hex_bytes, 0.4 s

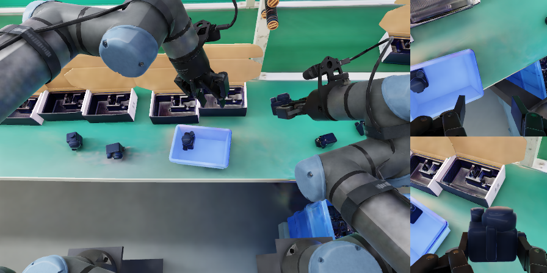R 189 569 373, -41 78 47, 87 19 45, 51. L -9 518 362, 33 93 -17, 86 -37 -35, 52. Camera 772, -5 89 45, 100 6 0

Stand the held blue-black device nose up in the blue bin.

92A53276797895F520DDC8A19F76FC6C07BD8CD681
